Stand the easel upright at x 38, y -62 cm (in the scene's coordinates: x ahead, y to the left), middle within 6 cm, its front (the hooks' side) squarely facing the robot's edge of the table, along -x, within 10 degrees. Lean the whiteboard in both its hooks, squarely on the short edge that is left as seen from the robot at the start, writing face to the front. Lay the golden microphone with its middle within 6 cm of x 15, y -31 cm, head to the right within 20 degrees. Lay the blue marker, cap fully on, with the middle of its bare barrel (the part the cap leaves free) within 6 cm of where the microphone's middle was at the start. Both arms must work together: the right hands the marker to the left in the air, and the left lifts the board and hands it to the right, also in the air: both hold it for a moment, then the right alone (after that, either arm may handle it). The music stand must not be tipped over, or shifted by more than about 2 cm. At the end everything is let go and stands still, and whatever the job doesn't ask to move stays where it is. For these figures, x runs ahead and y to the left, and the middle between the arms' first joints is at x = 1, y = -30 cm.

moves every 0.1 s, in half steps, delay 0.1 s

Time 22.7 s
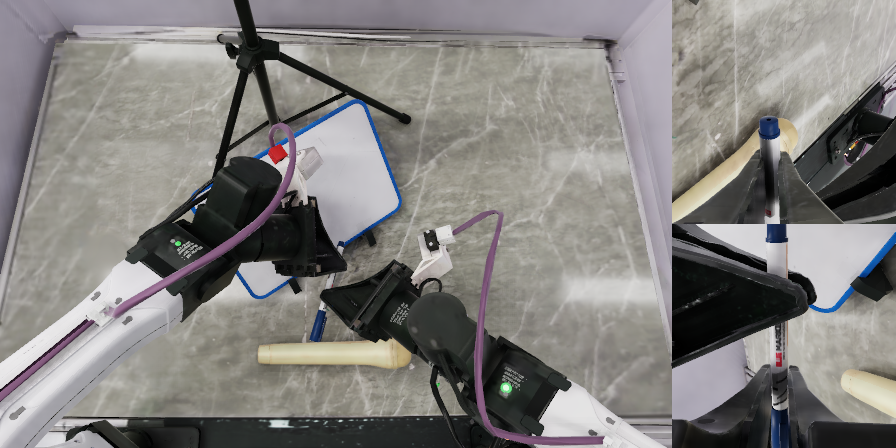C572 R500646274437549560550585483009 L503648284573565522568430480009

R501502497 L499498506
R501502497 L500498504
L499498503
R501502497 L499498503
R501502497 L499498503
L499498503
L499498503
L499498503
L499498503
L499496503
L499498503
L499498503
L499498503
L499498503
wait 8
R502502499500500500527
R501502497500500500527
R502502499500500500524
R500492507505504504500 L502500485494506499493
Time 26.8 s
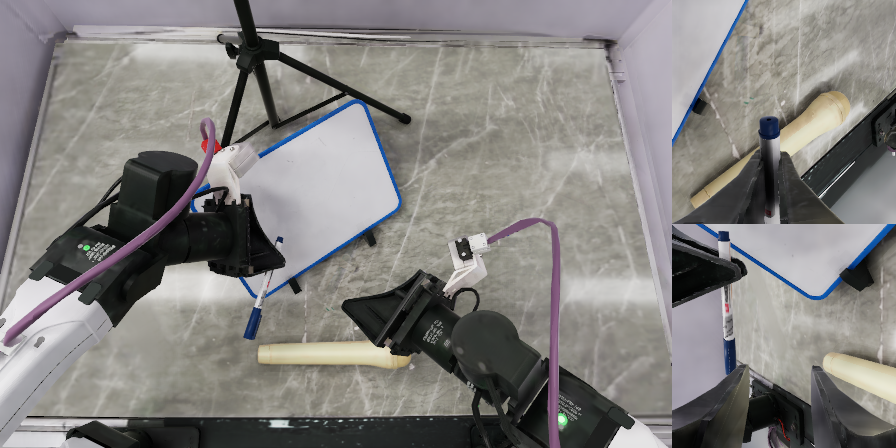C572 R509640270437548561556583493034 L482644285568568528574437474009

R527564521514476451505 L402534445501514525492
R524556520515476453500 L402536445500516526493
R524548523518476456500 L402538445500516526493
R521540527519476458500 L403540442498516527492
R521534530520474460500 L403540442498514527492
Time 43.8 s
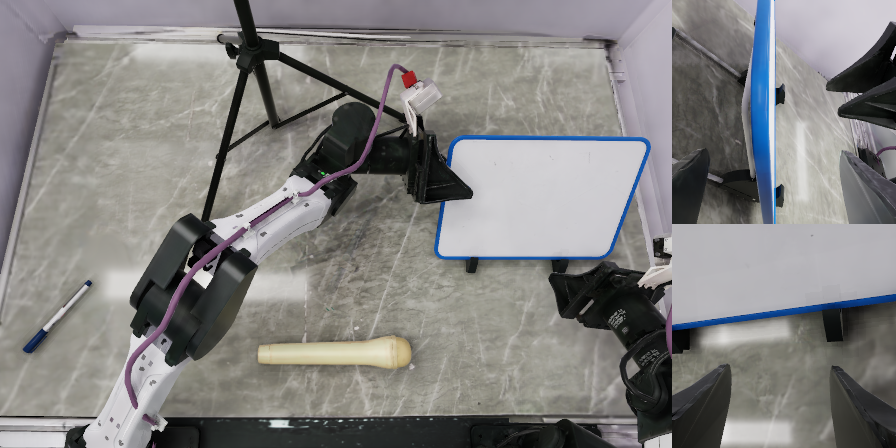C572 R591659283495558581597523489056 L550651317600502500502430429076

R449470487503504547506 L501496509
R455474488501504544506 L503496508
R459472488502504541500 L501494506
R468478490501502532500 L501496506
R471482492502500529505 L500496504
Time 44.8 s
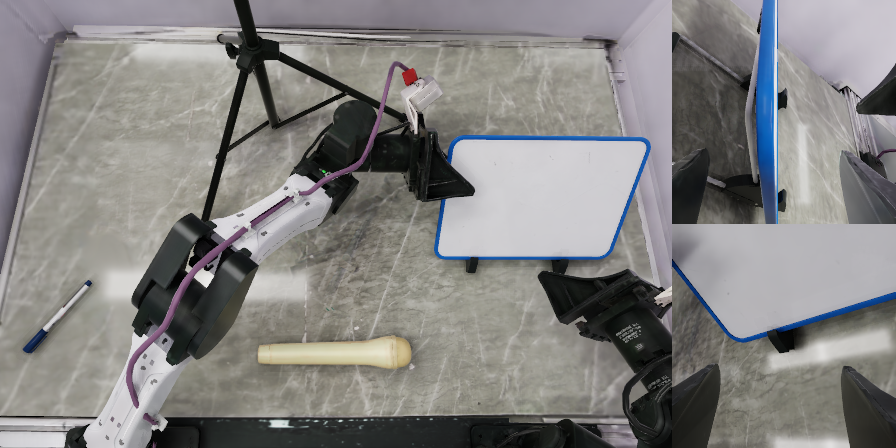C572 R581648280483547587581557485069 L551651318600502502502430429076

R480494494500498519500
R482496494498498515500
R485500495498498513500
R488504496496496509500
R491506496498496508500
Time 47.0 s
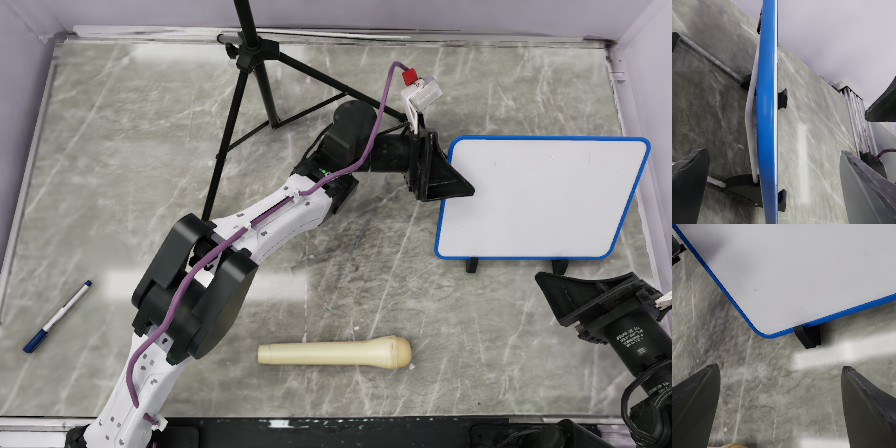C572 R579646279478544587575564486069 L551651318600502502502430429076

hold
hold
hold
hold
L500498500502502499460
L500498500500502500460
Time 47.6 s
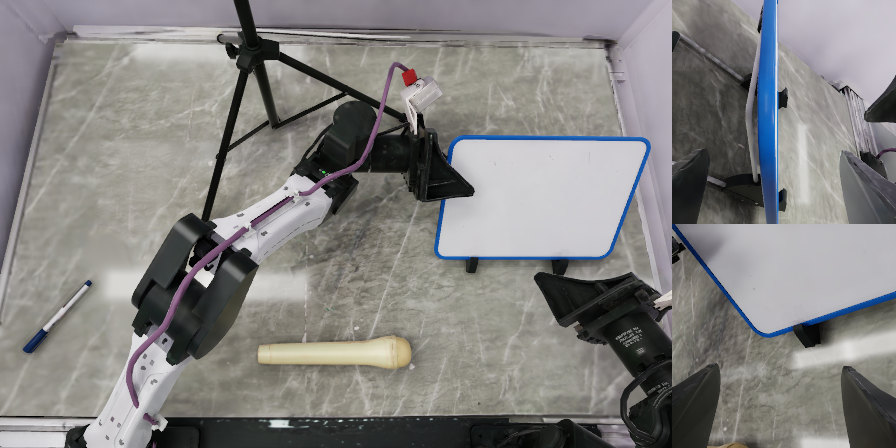C572 R579646279478545587575564486069 L551651318600502502502430429070

L500498500500502500460
L500500500500502500463
L500500500500502500468
L500500500500502500486
L502500499
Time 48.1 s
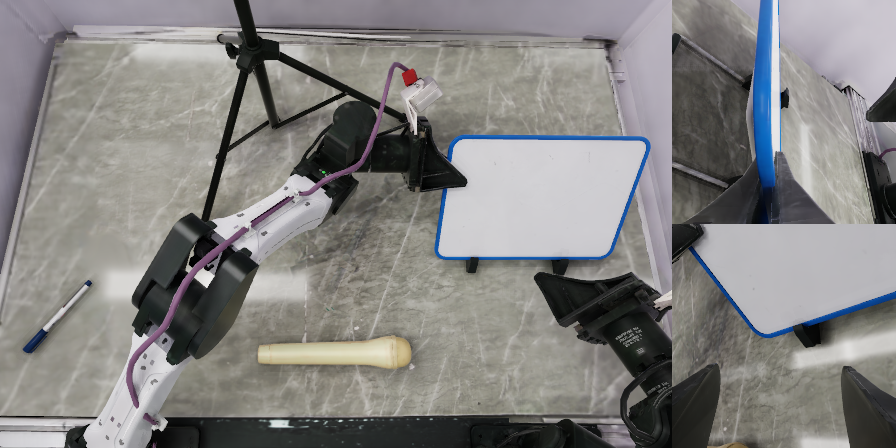C572 R579646279478545587575564486069 L551651318600501502502431428004

hold
hold
R500496500501502502500 L500492500
R498492501501502506500 L501486502
R494486501502504511500 L499470503499500498497
R489482505503504517500 L499454506
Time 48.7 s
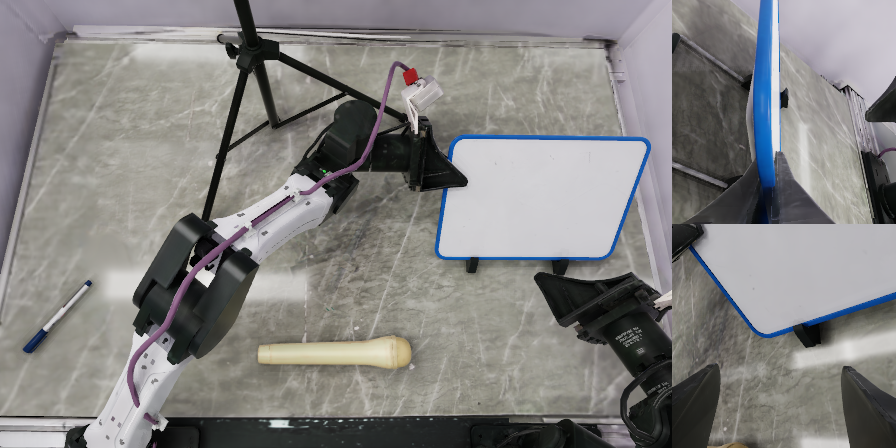C572 R579646279478545587575565486069 L551651319600502501502430429004

R483472506506506525500 L496432509500500493497
R479462508509508530500 L495410510501500490497
R472456508511508536500 L487394510499496487497
R469452510513506539500 L480378513499492484497
R469450510511506540506 L464372511495486480497
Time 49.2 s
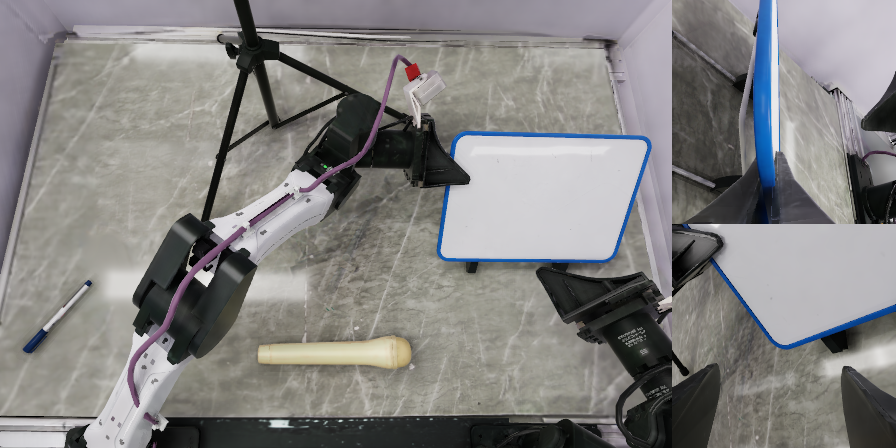C572 R577643280478539589565574484069 L551649319600503501503425434004

R469448510512508542506 L455362507491480478497
R469446510512508542506 L442360501487474475497
R479458508508506532500 L455364504499478475497
R485460509507510531500 L451368505495474473497
R486458511508510532500 L448376504492470472497
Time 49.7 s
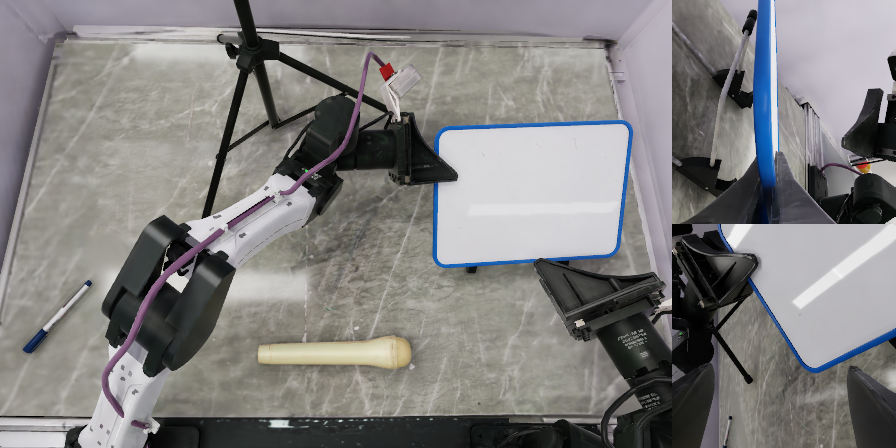C572 R571636281473529592549586487076 L545644318600502509506414449004

R480454510509512537500 L435384498483466473497
R479452511510512539500 L431380498480462472497
R481446512513514539500 L428370502484460470497
R484444512513516539505 L427366503483460468497
R488446515513516539505 L429368504485462469497
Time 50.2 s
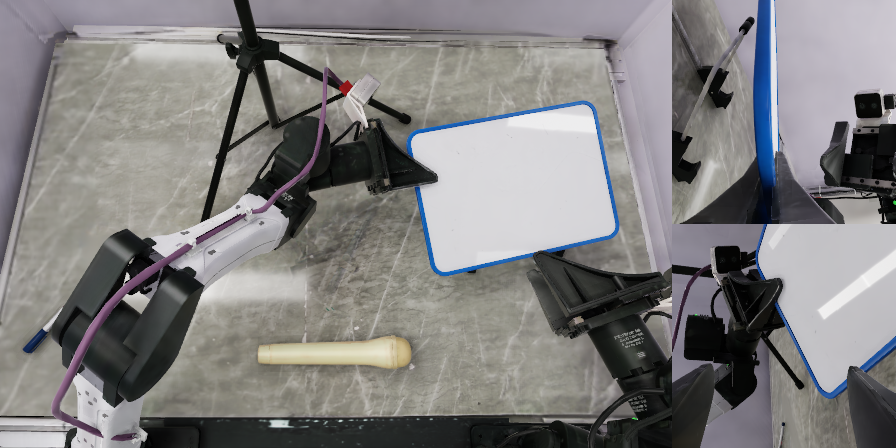C572 R567631281472521594533594489076 L536642315597504524511405471004

R496458512510514531500 L445380506495470473497
R498462513509514530500 L449388506498472473497
R499462510509514525500 L453398503499474475497
R496460509509512525500 L452406499498474478497
R500466507508510521500 L458404500505478478497
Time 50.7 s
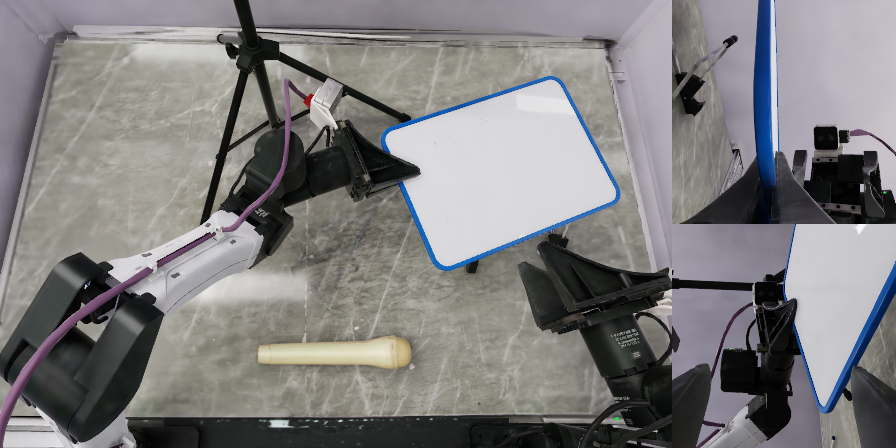C572 R563625283473512596514599491080 L528636315592505539509401492004

R504468507509510518500 L462400503508480479497
R501472506508510516500 L463404502509482480497
R499472506508508514500 L462410500507482481497
R498472504508508514500 L464414499508484483497
R503474505508508514500 L464416499508484483497
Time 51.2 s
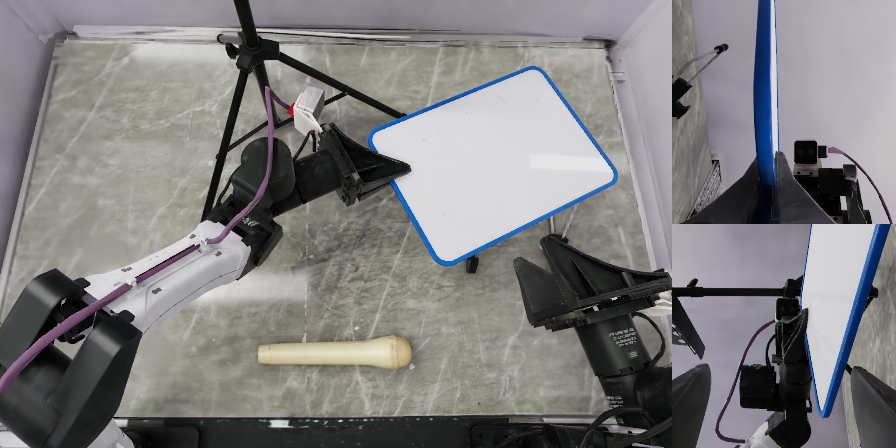C572 R562622283475509597506600493080 L524633314589505546506400500004

R503474505508508514500 L467418499508486483497
R502478503506506510500 L469420500511488484497
R502480503505506508500 L474422500515490486497
R504482502506504506500 L478422499518490487497
R504482502506504506500 L480424498518492487497
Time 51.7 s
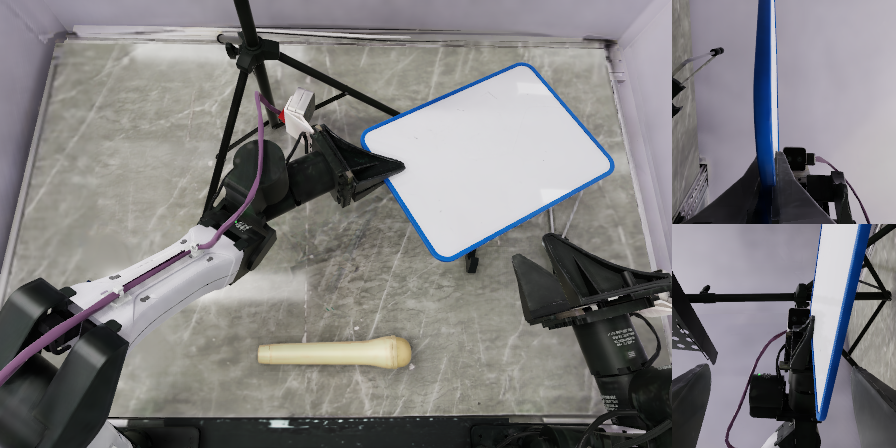C572 R561621284477507597502600494080 L522632314587507549504400506004

R503482501505504504500 L480422498518492487497
R503484501505504504500 L481422495518492487497
R503486501505502504500 L482424497519494488497
R503486501 L487436498517496489497
R502488499 L494460501514498492497
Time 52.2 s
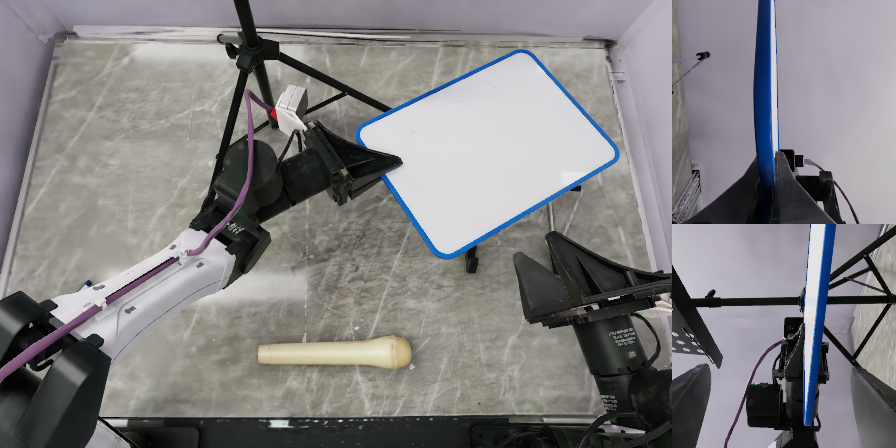C572 R562620284478505597500600495080 L520626314586503552502400502004

R500494500 L499486503507498496497
L502504503
L504510502
L503512501
L503512501
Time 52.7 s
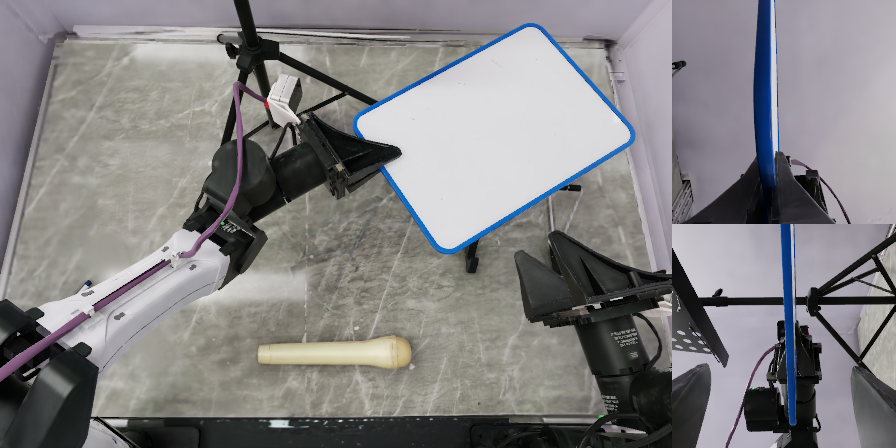C572 R562619284478503598499600496080 L519621314585497553498400497004

L503512501
L503512501
L503512501
L503512501
L503512501
L503510501
L503510501
L502508499
L502504499
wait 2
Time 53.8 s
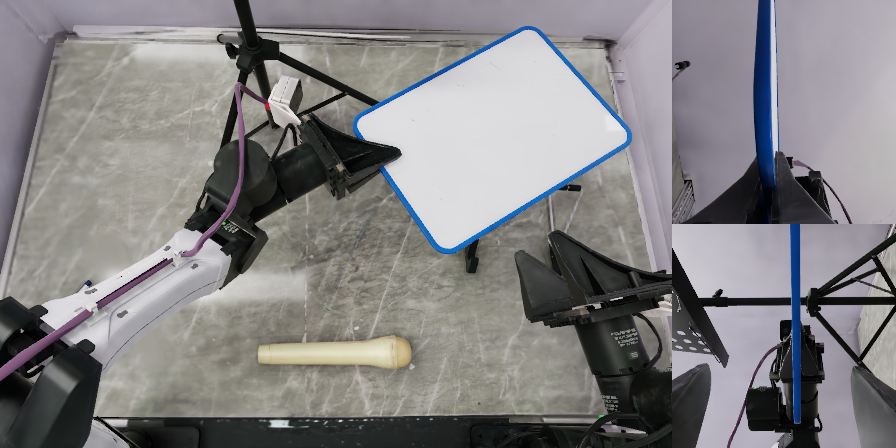C572 R562619284478504598499600496080 L519622314585498553499400498004

hold
R499502506
R498502513
R498502527
R495502541
R493498554
R492492564507502500500
R491482562512502500500
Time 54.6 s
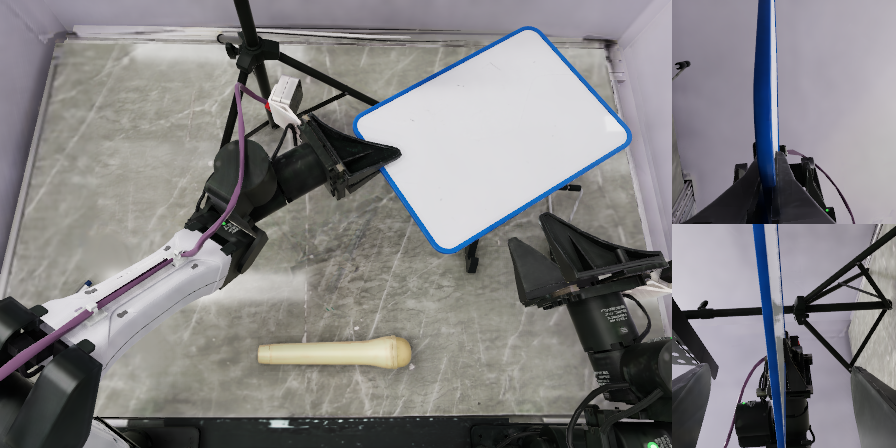C572 R562623291478509597499599490080 L519622314585498553499400498004

R493470556516502499500
R495456545519504500500
R496442528522502498500
R496444524521502499500
R496456524516502499500
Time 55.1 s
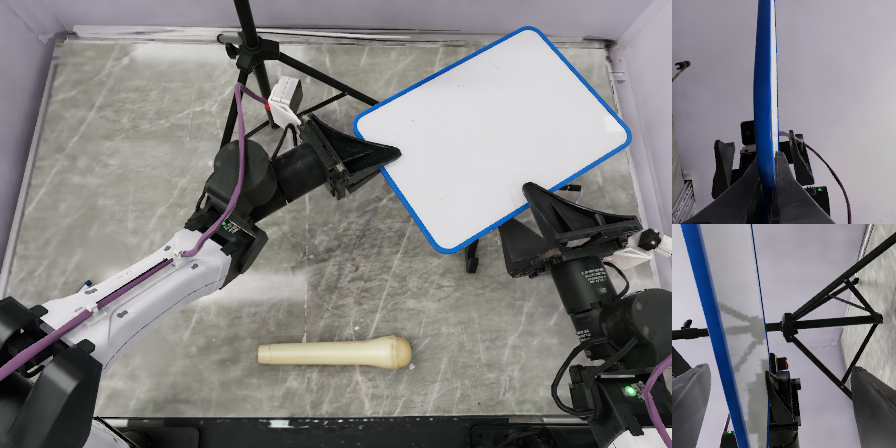C572 R561628300479512597499599487080 L519622314585498553499400498004

R496468524512502500500
R495474522511502498500
R495470519511500498500
R495468519511500498500
R494470520511500498500
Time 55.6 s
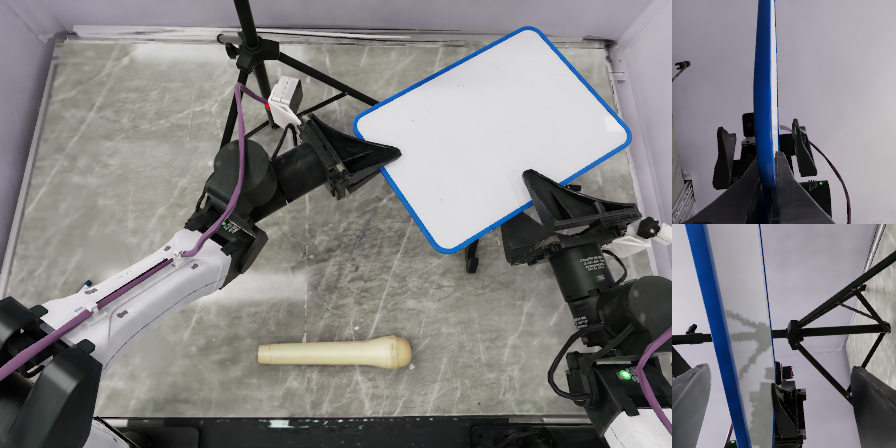C572 R561626305479510597499599490080 L519622314585498553499400498004

R493472516511500498500
R495474510511500498500
R496472505511500498500
R495470503511500498460
R495472503509500499460
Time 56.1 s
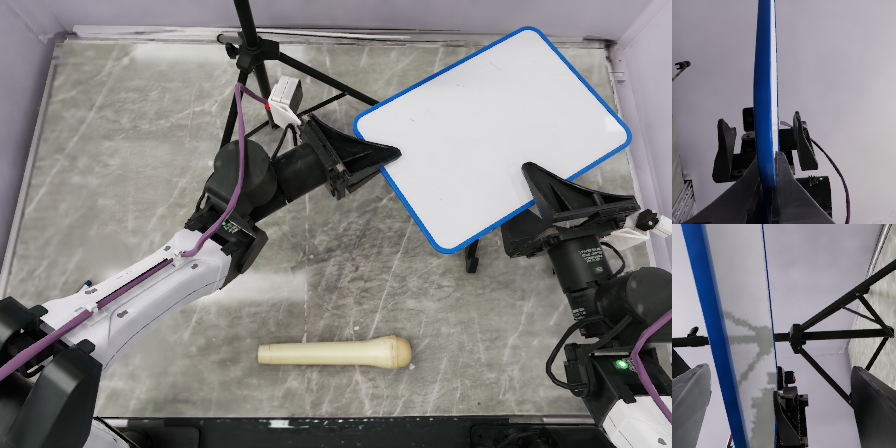C572 R560626307479508597499600491075 L519622314585498553499400498004

R497474502508500497460
R497478502506500499460
R498486501504502500463
R497494499502502499482
R499504498 L500494500
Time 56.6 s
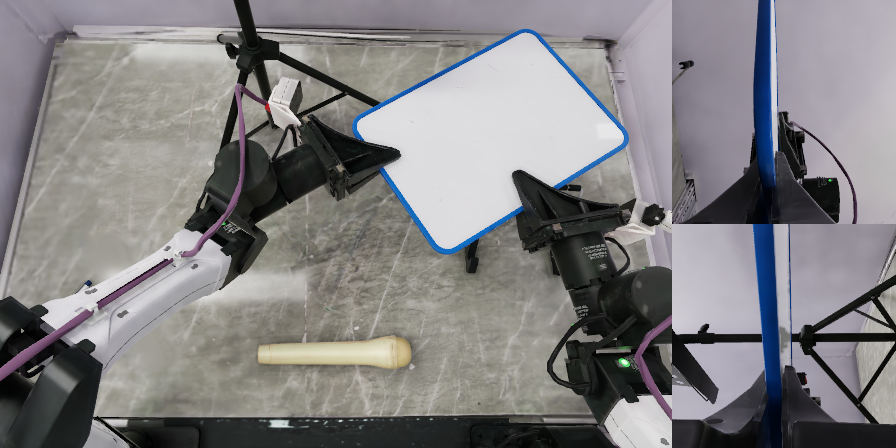C572 R560622307480505598499600495004 L519623314585499553499400498004

R499504498 L500494500
R499504498 L500494500
R498504497 L500494500
R499504498 L502494499
R499504498 L502494499
R499504498 L500494500
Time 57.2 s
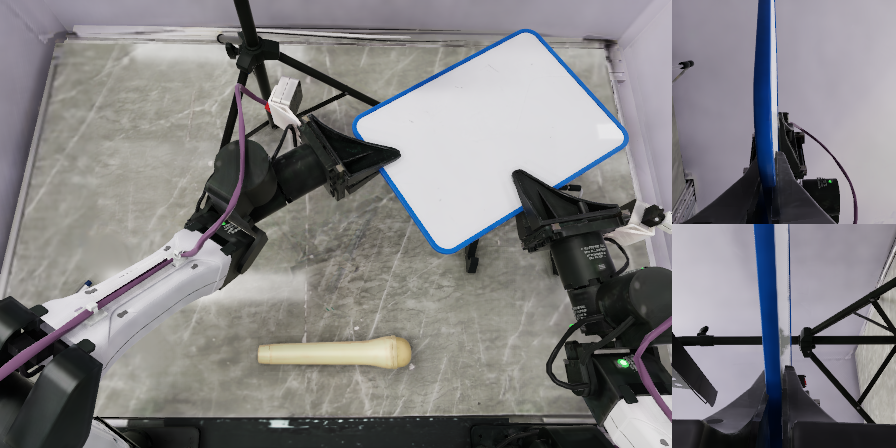C572 R560622307481505598499600495004 L519623314585499553499400498004

R499504498 L500496500
L500496500
R499504498 L500496500
R499504498 L500496500
L500496500
L500496500
L498496501
L500496500
L500496500
L500496500
L500496500
L500496500
L500496500
L500496500
L500496500
L500496500
L500496500
L500496500
L500496500
L500496500
hold
L500496500502500499540
L498496501502500499540
L499502503500500500540
R500488500506498499498 L501518502494500506524
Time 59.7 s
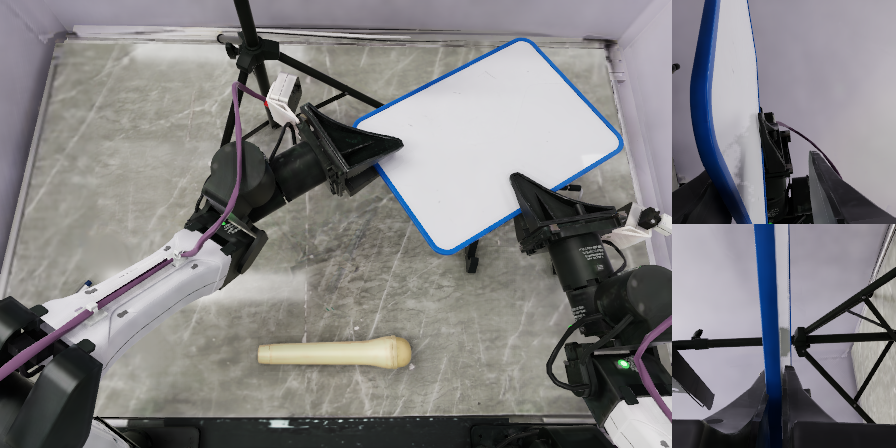C572 R560624307481508598498600491004 L519620314585494553496400495043

R500486500508498497498 L503520501493500507520
R498482501510500496498 L503524501493500507510
R500480500511500498498 L501524502491500508500
R501480502511500498498 L501522502493500507500
R504480502510502501498 L501520502493500507500
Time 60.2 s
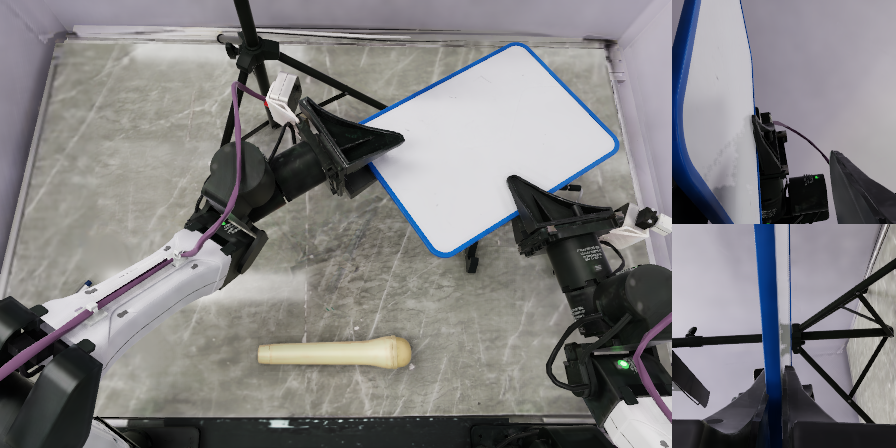C572 R560625307479510597499599490004 L519620314585494553496400495065

R500480500510498501498 L496514498496504505500
R502486499506494501498 L490508495499508503500
R503492493503486501498 L480506487501516502506
R504500491500478500498 L470506481502524503506
R500500486498466501498 L466508476502532503513
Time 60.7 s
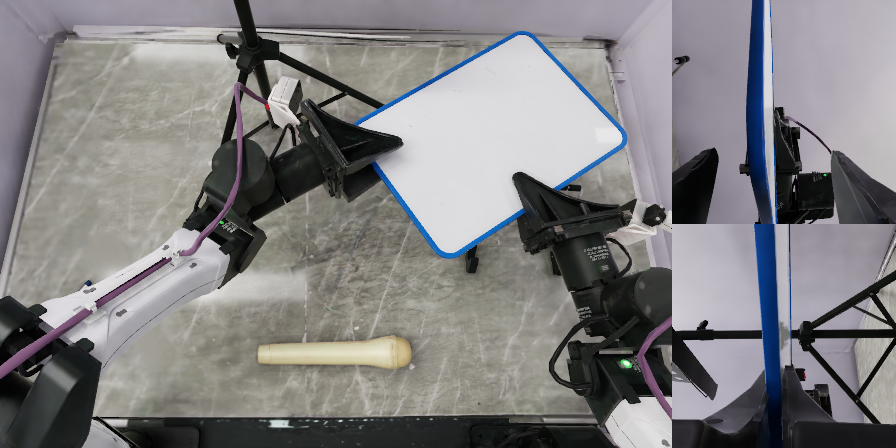C572 R561622307477505597499600495004 L518622314586498551498400499068

R493500481498456501498 L471510469502540503509
R487498475498448501498 L493506469502546503507
R482490471501442502498 L512506474502548503500
R481480469504438500498 L540508489500546504500
R483470468507438500498 L556522498497544507500
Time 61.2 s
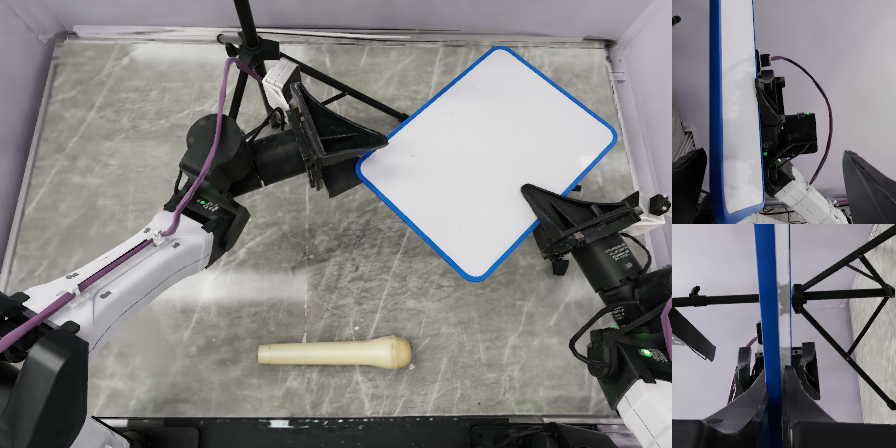C572 R564626304458507590499600491004 L515619313594497533498400497079

R482466476507452500498 L544530499494532509500
R484470475506456501498 L541532498493528507500
R485478476503460501498 L544530491493526507500
R494484483498464501498 L551524494496526505500
R498488489497474502498 L540528492494522506500
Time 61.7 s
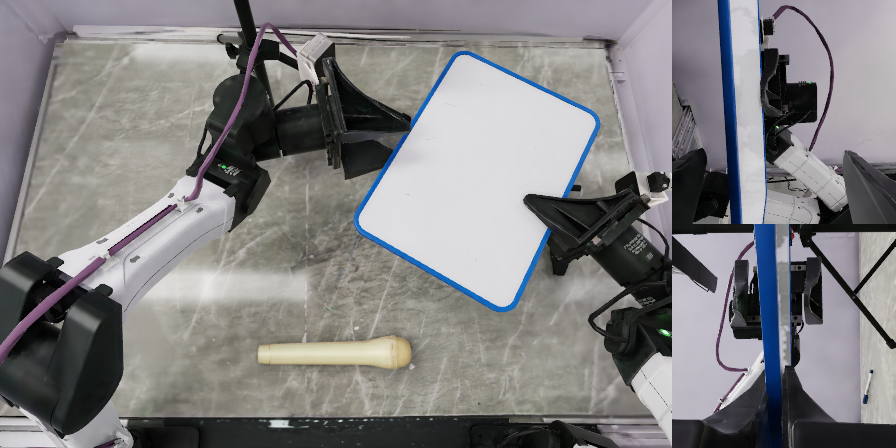C572 R562623301435503576501600497004 L522618317598498519498400497079

R498488489495478503498 L532532492494520506500
R497490492495480503498 L528532492494518506500
R501492494493482504498 L527528495496516505500
R503492498490484504498 L528530492496516505500
R504492500489488505498 L524530490496514505500
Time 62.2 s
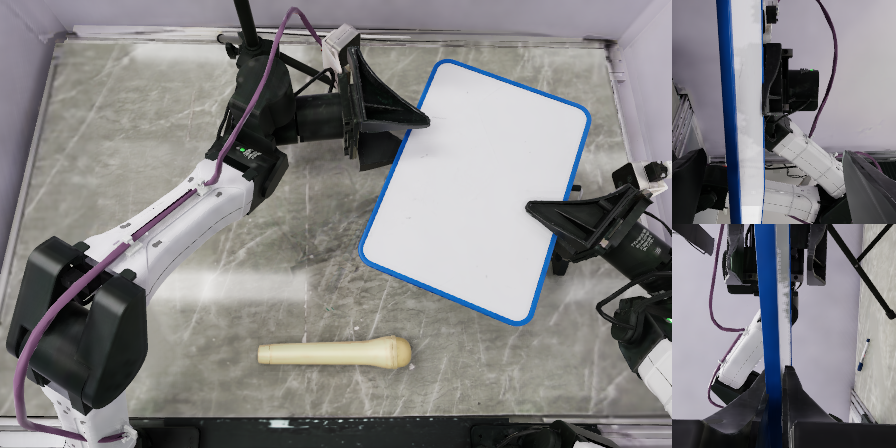C572 R562622298426502567503600500004 L527618318599499512499400498079

R504492502487488506498 L525528491496514505500
R504496502487488506498 L524530492496514505500
R505500504485492507498 L521528492496514505500
R505498504485496507498 L517532489496512505500
R504496507485498507498 L511532488496510505500
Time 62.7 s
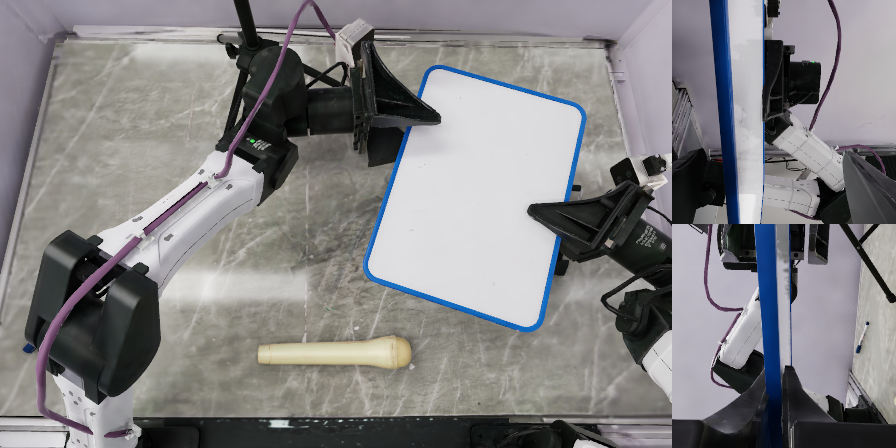C572 R561622297422502562503600501004 L530618319600499508499400498079

R505496508485498507498 L510532486498508504460
R505496508485500507498 L510530489498508504460
R505496508485500507498 L510530489498508504460
R505500508485502507498 L508526490498506504460
R504506507484502508498 L505518492498504501464
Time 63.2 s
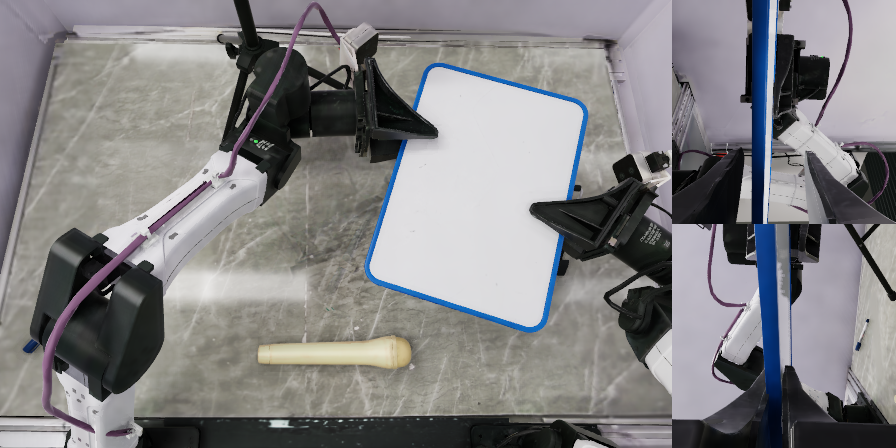C572 R562621297421502561504600502004 L530619318600500506500400499036

R502510503485502507498 L502506496500502500483
R501508502490500504498
R501508502492500503498
R501506502495500503498
R501506502 L500498496
